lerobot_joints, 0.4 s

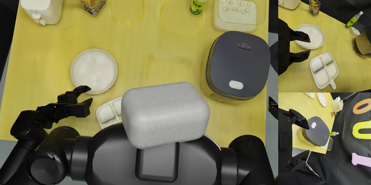R joints 33 -8 -60 -139 -1 42 78, 261 -450 282, 74 30 -60, 38 -92 0, 92. L joints 59 38 14 -129 -27 3 -36, 221 261 87, 44 -41 -80, -90 -19 -40, 36. Camera 60 37 1268, 16 1 -99, 8 -100 0
{"right_j1.pos": 32.6, "right_j2.pos": -7.8, "right_j3.pos": -60.3, "right_j4.pos": -138.8, "right_j5.pos": -1.4, "right_j6.pos": 42.3, "right_j7.pos": 78.4, "right_grip.pos": 100, "left_j1.pos": 58.6, "left_j2.pos": 38.2, "left_j3.pos": 14.2, "left_j4.pos": -129.3, "left_j5.pos": -27.1, "left_j6.pos": 3.2, "left_j7.pos": -36.0, "left_grip.pos": 39}

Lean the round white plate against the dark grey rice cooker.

{"right_j1.pos": 32.6, "right_j2.pos": -7.8, "right_j3.pos": -60.3, "right_j4.pos": -138.8, "right_j5.pos": -1.4, "right_j6.pos": 42.3, "right_j7.pos": 78.4, "right_grip.pos": 100, "left_j1.pos": 57.1, "left_j2.pos": 38.3, "left_j3.pos": 12.8, "left_j4.pos": -127.8, "left_j5.pos": -27.6, "left_j6.pos": 3.0, "left_j7.pos": -35.4, "left_grip.pos": 39}
